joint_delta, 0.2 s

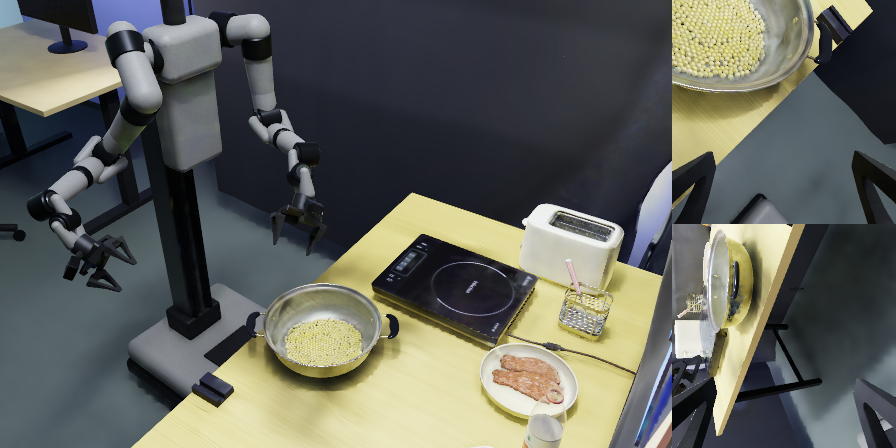R joints 42 13 71 -114 71 82 -30, 252 -429 137, 84 26 -48, -37 -39 -85, 89. L joints 0 4 -25 -103 14 60 -22, 508 -100 152, 29 -73 -62, -62 -64 46, 89. Torso joints 720. Base. Camera 1400 -1049 1107, -51 65 -56, 78 62 0

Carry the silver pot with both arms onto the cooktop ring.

L500500500500500500500499 B509504498
